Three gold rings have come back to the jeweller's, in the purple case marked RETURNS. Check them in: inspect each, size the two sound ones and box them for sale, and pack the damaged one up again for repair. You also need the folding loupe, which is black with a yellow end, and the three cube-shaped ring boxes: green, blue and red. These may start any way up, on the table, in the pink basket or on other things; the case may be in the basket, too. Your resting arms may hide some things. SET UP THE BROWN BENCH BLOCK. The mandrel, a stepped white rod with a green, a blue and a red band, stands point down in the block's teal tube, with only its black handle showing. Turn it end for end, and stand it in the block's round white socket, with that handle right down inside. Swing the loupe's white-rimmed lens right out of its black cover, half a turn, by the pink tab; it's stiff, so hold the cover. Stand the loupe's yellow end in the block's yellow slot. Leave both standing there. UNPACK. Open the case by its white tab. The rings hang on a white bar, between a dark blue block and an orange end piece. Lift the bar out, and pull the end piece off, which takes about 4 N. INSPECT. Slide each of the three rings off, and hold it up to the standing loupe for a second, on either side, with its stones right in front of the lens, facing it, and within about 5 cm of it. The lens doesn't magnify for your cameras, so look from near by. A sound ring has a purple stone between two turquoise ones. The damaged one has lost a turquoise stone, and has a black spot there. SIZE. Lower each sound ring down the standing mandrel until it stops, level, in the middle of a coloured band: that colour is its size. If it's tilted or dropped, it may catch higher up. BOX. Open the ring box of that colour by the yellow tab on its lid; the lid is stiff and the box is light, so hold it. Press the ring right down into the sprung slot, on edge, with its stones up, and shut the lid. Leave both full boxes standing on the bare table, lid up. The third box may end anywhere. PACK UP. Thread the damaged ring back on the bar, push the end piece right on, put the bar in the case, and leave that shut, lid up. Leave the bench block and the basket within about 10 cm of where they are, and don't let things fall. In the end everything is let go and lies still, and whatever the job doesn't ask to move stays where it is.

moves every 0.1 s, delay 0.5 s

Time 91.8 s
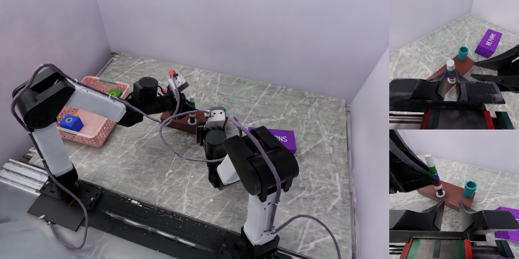C552 R510677396489509599599501511040 L501670409589523540541500409022

L499502499
hold
hold
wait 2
L500502499
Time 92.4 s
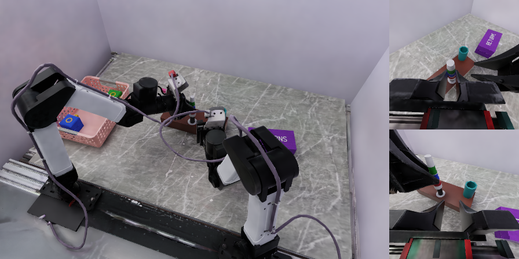C552 R510677396489509599599501511040 L501670409589522540541500409022

L499504500501500499490
L498507500
L498509501
L499510500
L499511501
L498510501
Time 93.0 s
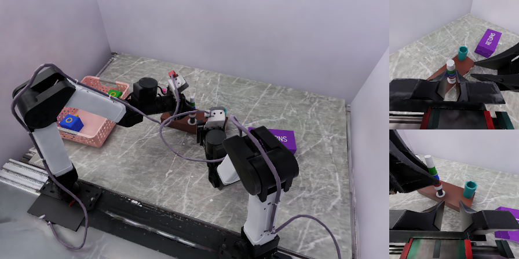C552 R510677396489509599599501511040 L501670409589522539540500408022

L499508501
L498509500
L498509501
L498508501
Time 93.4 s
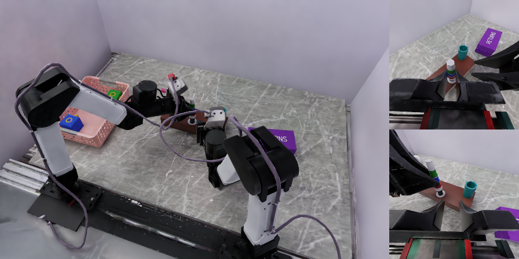C552 R510677396489509599599501511040 L501672409590521539540501408022

L499509501
L499511501
L498511501497499501490
L498512501497499501490
